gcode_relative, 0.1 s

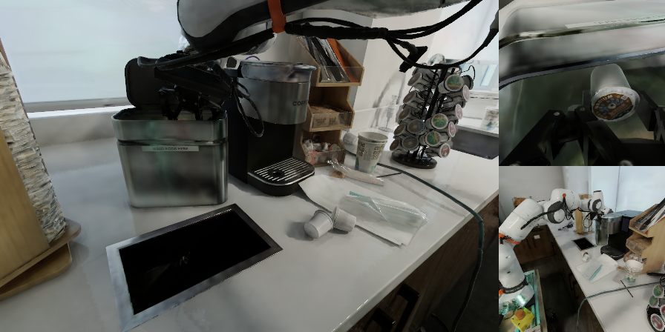R 810 284 167, 29 13 -95, 51 82 27, 49. Camera 267 487 351, 73 -54 -43, -58 -81 4

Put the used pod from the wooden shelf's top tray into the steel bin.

G91 G1 X1.5 Y1.9 Z-8.3 A0.0 B0.0 C0.0 S8.2
